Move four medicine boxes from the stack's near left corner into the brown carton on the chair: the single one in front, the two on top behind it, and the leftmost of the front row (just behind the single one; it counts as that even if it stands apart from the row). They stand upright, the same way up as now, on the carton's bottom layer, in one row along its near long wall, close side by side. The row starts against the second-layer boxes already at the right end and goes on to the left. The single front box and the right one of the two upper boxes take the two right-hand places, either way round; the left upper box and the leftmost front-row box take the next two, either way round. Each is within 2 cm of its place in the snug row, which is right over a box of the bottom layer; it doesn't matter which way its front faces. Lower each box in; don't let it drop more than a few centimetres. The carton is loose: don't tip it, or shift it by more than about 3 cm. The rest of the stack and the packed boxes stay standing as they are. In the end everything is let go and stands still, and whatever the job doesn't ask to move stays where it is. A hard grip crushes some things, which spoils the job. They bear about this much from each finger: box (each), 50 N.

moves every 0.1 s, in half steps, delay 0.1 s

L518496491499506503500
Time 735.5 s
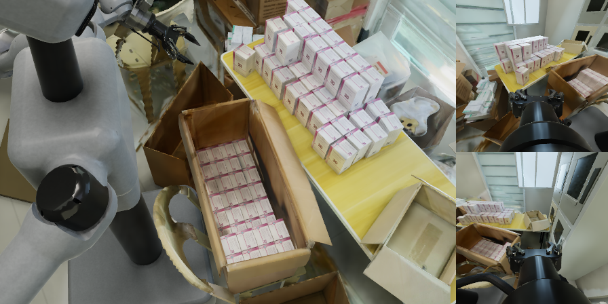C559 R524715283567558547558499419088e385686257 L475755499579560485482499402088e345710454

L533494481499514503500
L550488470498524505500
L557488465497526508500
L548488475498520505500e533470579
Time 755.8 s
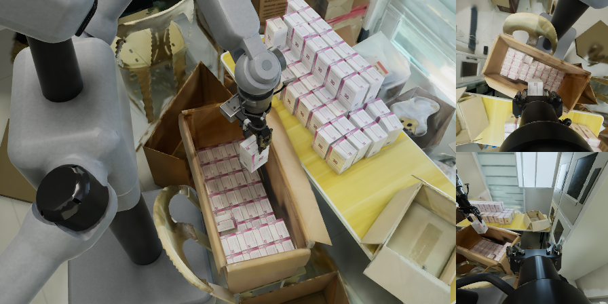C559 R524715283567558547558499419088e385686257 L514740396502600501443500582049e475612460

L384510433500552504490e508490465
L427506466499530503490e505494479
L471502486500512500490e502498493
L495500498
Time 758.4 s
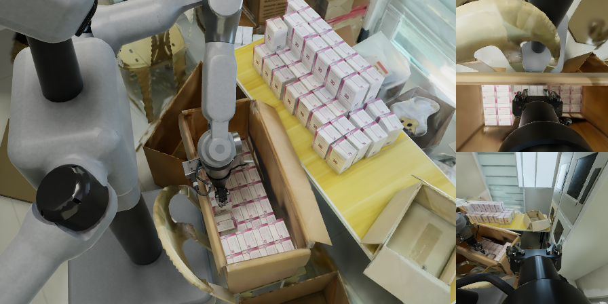C559 R524715283567558547558499419088e385686257 L494793384500600500472500596049e496661455

L497550503e495560510
L496532501
L504526499
L502530499
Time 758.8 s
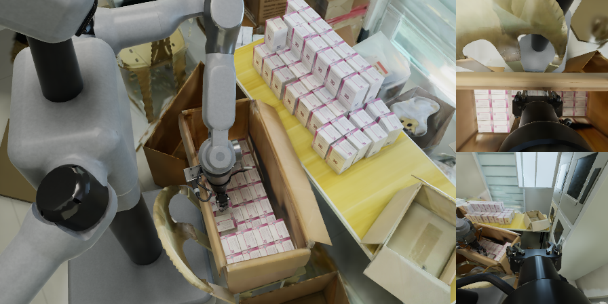C559 R524715283567558547558499419088e385686257 L494801384500600500471500596049e496670456

L498530501
L500518500500500500514e495520504
L500506500500500500509e496514506
L500502500498498501506
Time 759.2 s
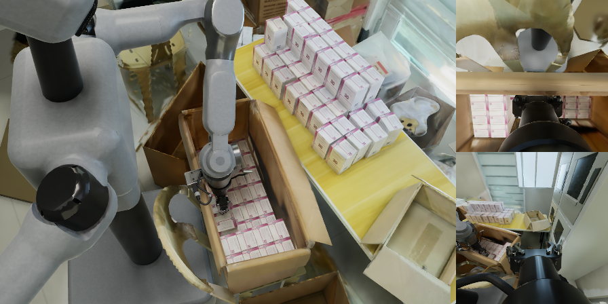C559 R524715283567558547558499419088e385686257 L494806384500600500472500596054e495674455

hold
hold
hold
L500478500
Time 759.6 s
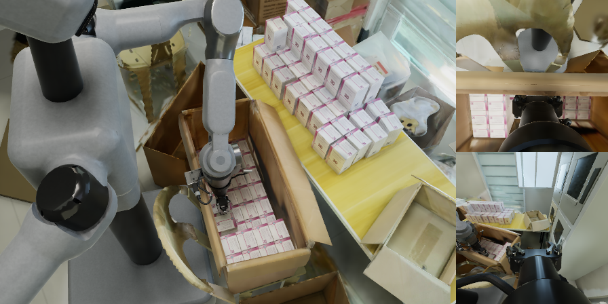C559 R524715283567558547558499419088e385686257 L494806384500600500471500596057e495674456

L500456500
L500434500
L500422500
L504404505500498500500
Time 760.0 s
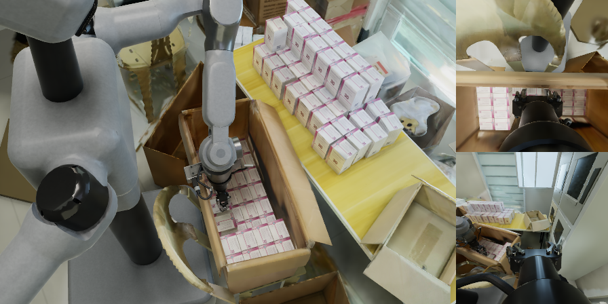C559 R524715283567558547558499419088e385686257 L494796384500600500471500596057e494668459

L504390509500496500500
L508384516499494498500e473444551
L508386521499492498500e465446554
L506386521497490499500
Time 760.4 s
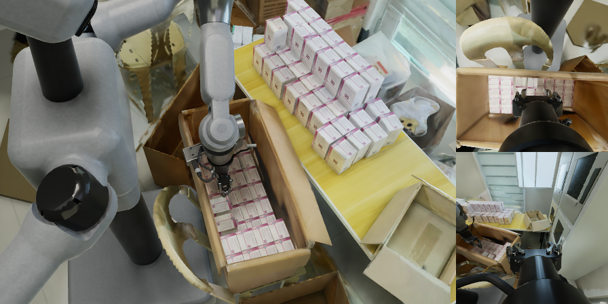C559 R524715283567558547558499419088e385686257 L495775387500600501467499594057e490656466

L511386522499490498500
L511386524499490498500
L511386524499490498500
L512386525499490498500e450418526
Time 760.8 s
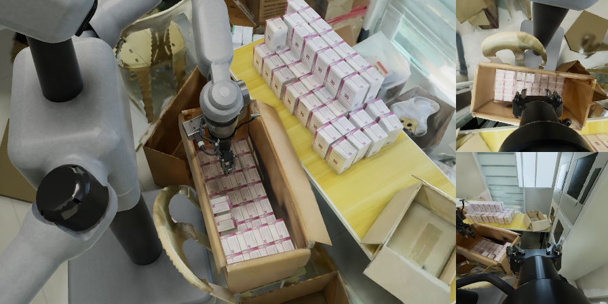C559 R524715283567558547558499419088e385686257 L496752393499600500459499591057e482644475

L513386523499490498500e445410519
L514396525500492496500
L513408523500492496500
L507448512e470458505
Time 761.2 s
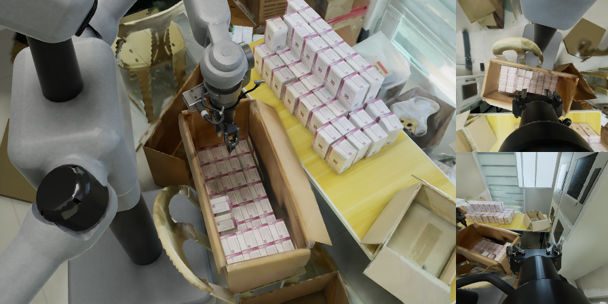C559 R524715283567558547558499419088e385686257 L498731397500600500453500588057e473630480

L507482502e485472495
hold
hold
hold
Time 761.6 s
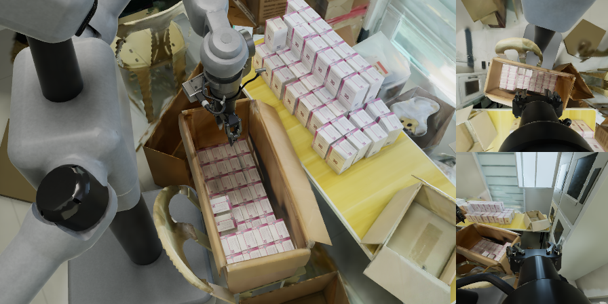C559 R524715283567558547558499419088e385686257 L498726398501600500452500588057e469625480

hold
L507502506501496502500e500500500
L523508521500484506500e497500503
L546514547500468511500e492498507
L570522576501452513500e487498511
L591526608501438514500e484498515
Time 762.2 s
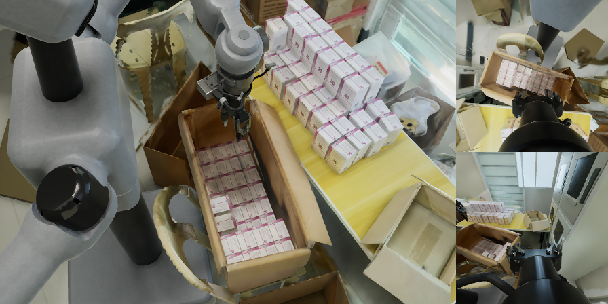C559 R524715283567558547558499419088e385686257 L504728404495600500439497579057e468625481

L602528641501428514500e482498515
L608528673502422510500e479498517
L605526704503418507500e479498517
L593520730505418502500e479498517
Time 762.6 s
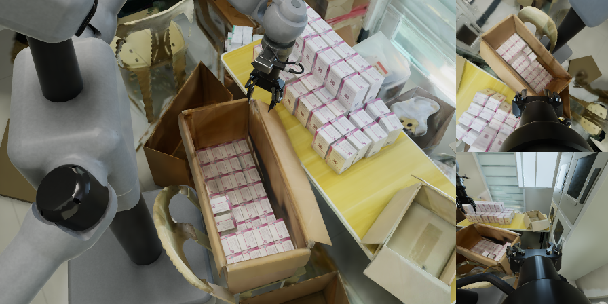C559 R524715283567558547558499419088e385686257 L523734433486599495409489540057e465625483

L578508751509420496500e479498517
L555494758510424494500e478498515
L535482750512430491500e480498514
L517474732515440488500e482498514
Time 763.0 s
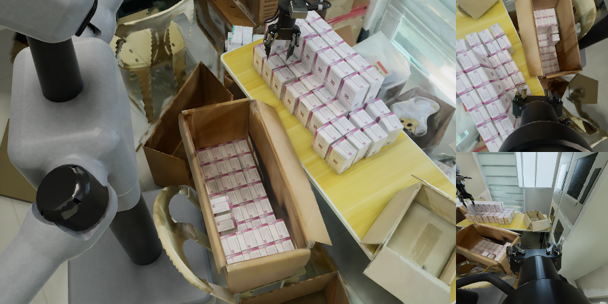C559 R524715283567558547558499419088e385686257 L537735481491599493402490485057e461624486

L503470696515454488500e485498510
L495472648512466491500e490500508
L495480588507480495500e495502504
L497492536502492499500e499502503
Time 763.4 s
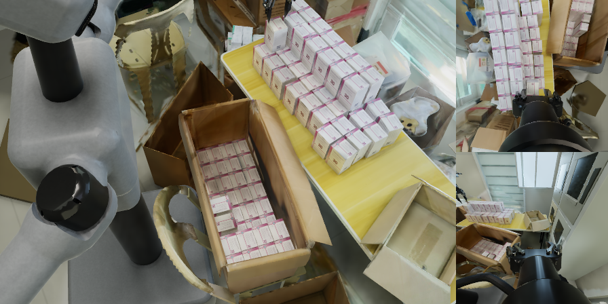C559 R524715283567558547558499419088e385686257 L539730516500600500410499457057e458624488

L497498508
L498502501
hold
hold
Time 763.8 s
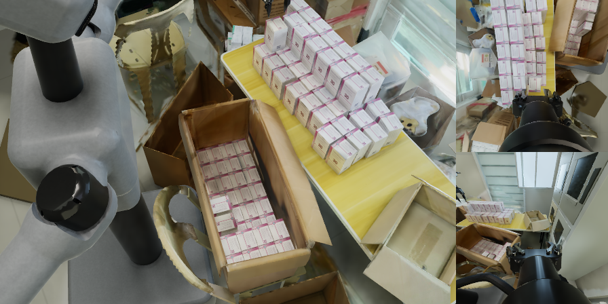C559 R524715283567558547558499419088e385686257 L538729519500600500411500455057e459624488

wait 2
L503518492500504500500
L509534486500510500500
L506540487500508500500
L500540494
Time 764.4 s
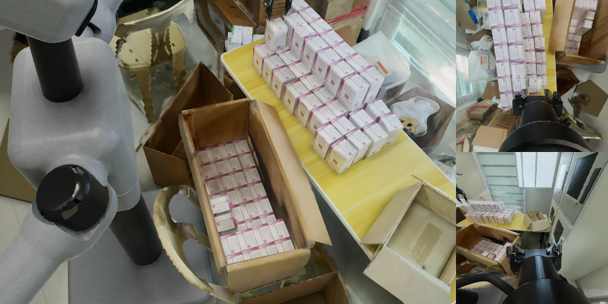C559 R524715283567558547558499419088e385686257 L540733517500600500409500458057e460626488

L497534499
L496532500
L497528499
L497526499
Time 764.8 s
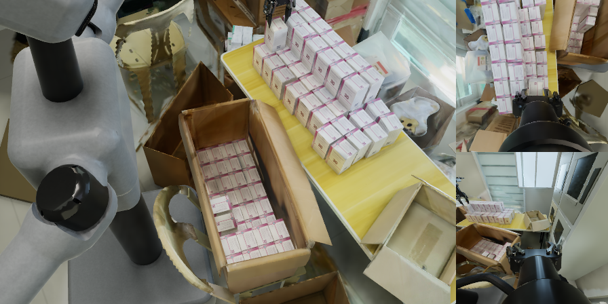C559 R524715283567558547558499419088e385686257 L540739517500600500409500459057e461628489

L498516501500500500484
L496506501500500500484
L498502501500500500488
L498502501500500500492
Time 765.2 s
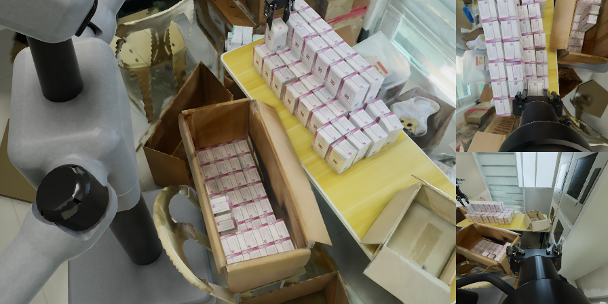C559 R524715283567558547558499419088e385686257 L540742517500600500409500459049e461629489

L498502501500500500493
L498502501500500500493
L494486496
L490470491
L485454482
L480450476
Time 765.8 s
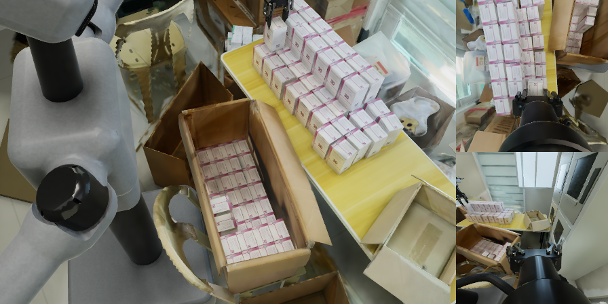C559 R524715283567558547558499419088e385686257 L538738515500600500409500459049e460627489

L485470484e486470491
L494490496e499486492
hold
hold
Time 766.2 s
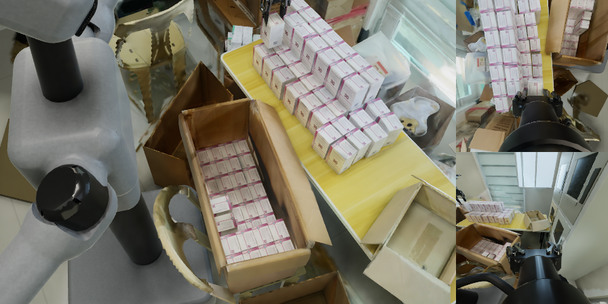C559 R524715283567558547558499419088e385686257 L536733513500600500409500458049e456622488

hold
L504500488500504500490e505498496
L512502453501516502490e507492491
L518508403501530502490e512486482
L522510352500546500490e515478473
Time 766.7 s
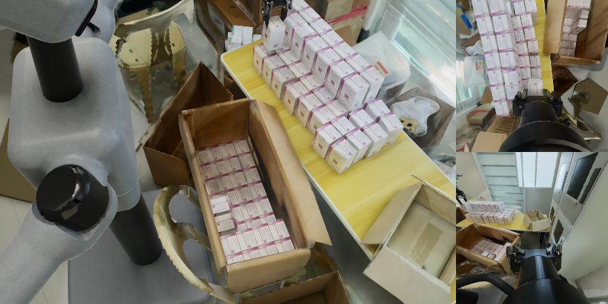C559 R524715283567558547558499419088e385686257 L537734507500600501406500465049e457621487

L513512313500560500490e517474468
L497512282500570500490e519470460
L472512262500580500490e519468456
L444512256501586502490e520468452
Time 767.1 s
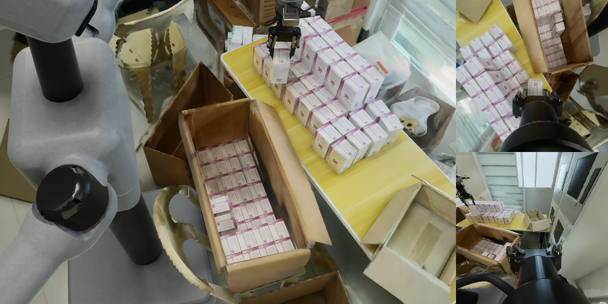C559 R524715283567558547558499419088e385686257 L539736470501600502400501509049e461615480

L413512259501588502490e519468450
L386512278498588501490e515468449
L361514307499586503490e511470451
L351514343501582502490e510474453
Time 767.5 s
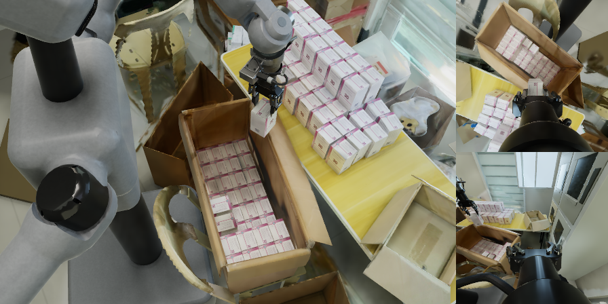C559 R524715283567558547558499419088e385686257 L522739424502600501424501565049e464609470

L352514377499574503490e508476458
L365512413500560504490e505482464
L395508446501544504490e504486473
L437504471501526502490e502492484
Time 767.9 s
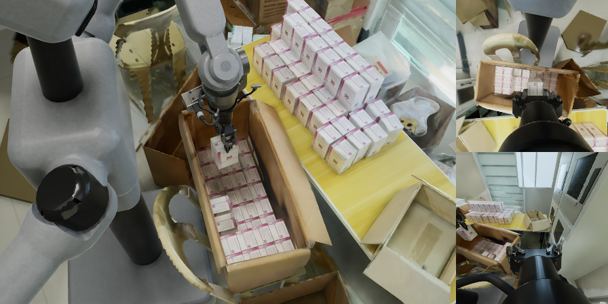C559 R524715283567558547558499419088e385686257 L495742401501600500463500593049e466605462

L474502489501510502490e500496494
L496500495
hold
hold
